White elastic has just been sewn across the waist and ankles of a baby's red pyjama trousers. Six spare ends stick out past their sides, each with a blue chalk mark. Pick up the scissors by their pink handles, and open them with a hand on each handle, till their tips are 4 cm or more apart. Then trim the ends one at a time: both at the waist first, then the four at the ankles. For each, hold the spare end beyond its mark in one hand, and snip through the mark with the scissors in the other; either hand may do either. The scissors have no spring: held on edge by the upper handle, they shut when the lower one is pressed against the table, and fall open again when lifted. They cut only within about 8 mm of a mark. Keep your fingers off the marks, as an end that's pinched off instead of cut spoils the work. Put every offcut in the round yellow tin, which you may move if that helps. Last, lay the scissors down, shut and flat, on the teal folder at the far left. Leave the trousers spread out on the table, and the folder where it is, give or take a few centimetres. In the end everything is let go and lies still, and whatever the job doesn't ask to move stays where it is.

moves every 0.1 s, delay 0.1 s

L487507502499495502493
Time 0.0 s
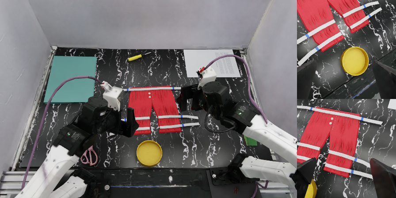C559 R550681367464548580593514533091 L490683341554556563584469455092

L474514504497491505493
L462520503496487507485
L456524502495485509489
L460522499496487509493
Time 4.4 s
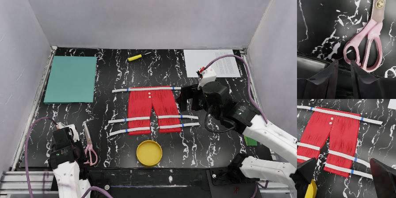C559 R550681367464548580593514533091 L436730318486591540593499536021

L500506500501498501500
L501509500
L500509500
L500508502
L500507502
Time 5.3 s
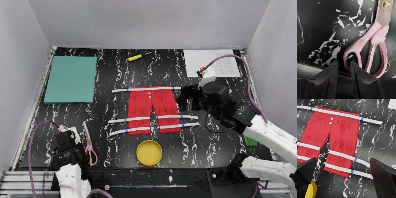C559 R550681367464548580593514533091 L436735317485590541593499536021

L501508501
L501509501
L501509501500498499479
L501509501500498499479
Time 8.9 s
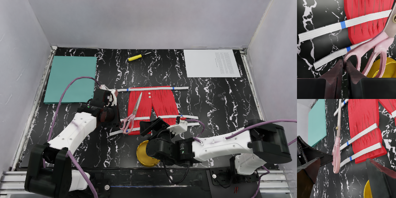C559 R510706343475531592563577491078 L479721356534585541594466493006

R497512487510510519493 L546483520504507487494
R499508502509510516488 L533481518505504489494
R499504516508509513493 L525479516505502491494
R499498530506508509487 L518480513505501492494
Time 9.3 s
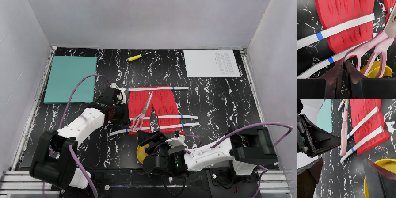C559 R507713338474524594551585493067 L488723358541583538591461487006

R499496536505507506491 L516481511504501493494
R501497531504505502494 L516481511504501493494
R499499524503502499492 L515481511504501493494
R499503518502500497493 L513483510504501494494
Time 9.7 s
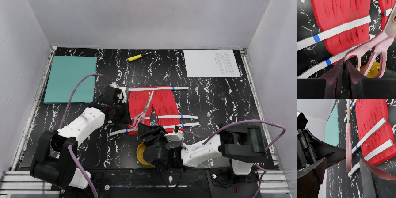C559 R505711347478518596542591493055 L490720360543581540590458486006

R499505517501500496495 L509490506503501496494
R500507515501500495500 L504497501
R500507513501500495500
R500506510501500496500
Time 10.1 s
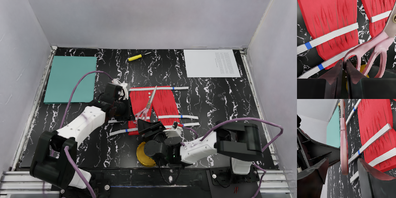C559 R505711351478517596542590493050 L493718362547578542588455484006

R500505510501500496500
R500505511501500497500
R500505512501500497500
R501505510500501496500
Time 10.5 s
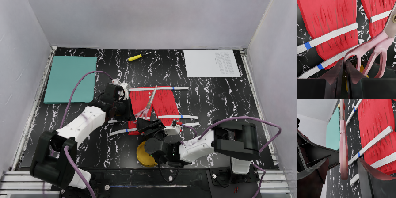C559 R504712353478517596542590494050 L493718361547578542588455484006

R501504507500501496500
R501503504500501496500
R501503504500501496500
R501503504500501496500
R501502504500501497500
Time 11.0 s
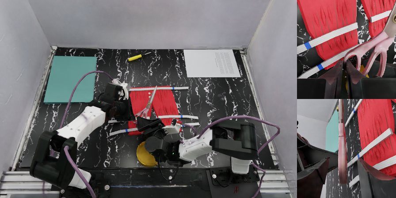C559 R504712354478517596543590494050 L493718361547578542588455484006

R501502504500501497500
R501502503
R500502501
R500502500
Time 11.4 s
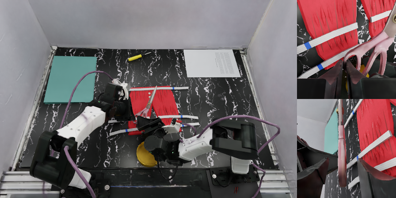C559 R504713355479518596544589493050 L493718361547578542588455484006

hold
hold
hold
hold
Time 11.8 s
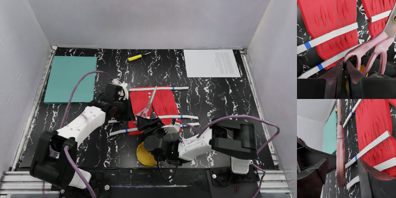C559 R504713355479518596545589493050 L493718361547578542588455484006

hold
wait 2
R499500499503504500491
R498500499505508500491
R497499498507513501486
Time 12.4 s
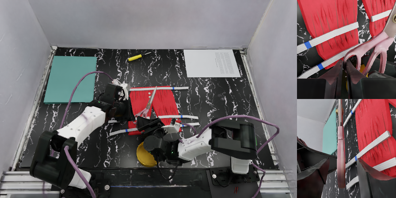C559 R504714356481517597546588493042 L493718361547578541588455485006

R498496496509517502492
R501494496509516503492
R505495498507515502500
R509497500505511501500
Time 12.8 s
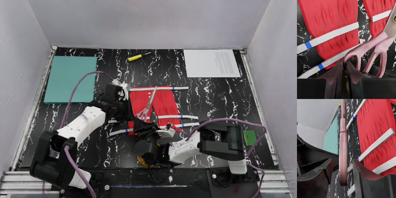C559 R501714355491511599545589494033 L493718361547578541588456485006

R509497500503508501500
R507498499503505501500
R506499498502504501500
R504499497502503501500
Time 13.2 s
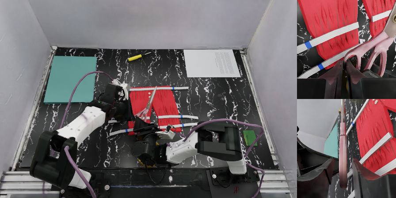C559 R502714355497509600545589494032 L493718361547578542588456485006

R503499497
R502499498
hold
hold
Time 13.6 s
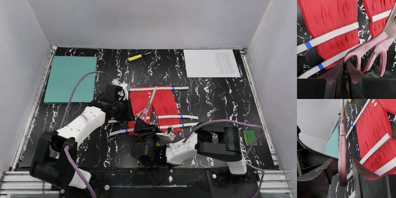C559 R503713354499507600544590494032 L493718361547578542588455485006

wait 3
R499501500
R499501500499499500495
R499501500499499500495
R499501499499499500470
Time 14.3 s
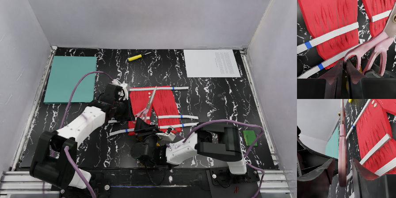C559 R503713354500507600544590494029 L493718361547578542588455485006

R499500500499499500473
R498499500499499500485
R499500500499499500492
R498500499499499500492
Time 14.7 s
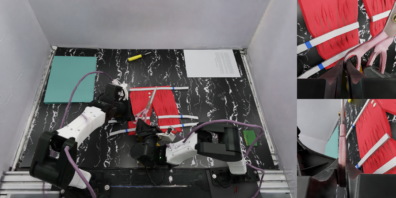C559 R503713354500507600544590494009 L493718361546578542588456485006

R499500499499499500492
R501498499498495500492 L500500504502504499494
R504497498496491500492 L499500507503507499494
R506496496494486500492 L498501510506512499494
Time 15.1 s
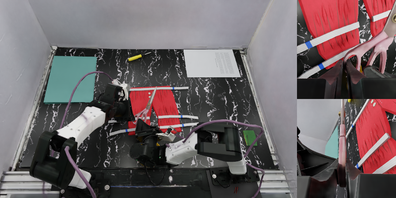C559 R503714354498508600543590494009 L492718361546578542589457483006

R507495496493484500492 L499501512507515498494
R506495498494486500492 L500500513507514497494
R505495499495488500492 L501500514507514497494
R505495500495488500492 L502499514507514498494
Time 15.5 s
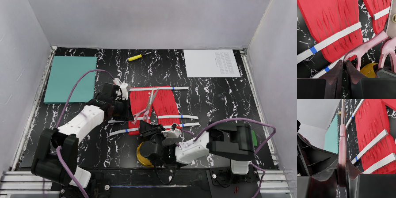C559 R505713352485515598544590493009 L491719363551576540586457473006

R506494500496488501492 L502498514508514498494
R506493500496489501492 L503496514507514498494
R505493500497491501492 L503495513507513498494
R503494501499494501492 L504494511505510498494
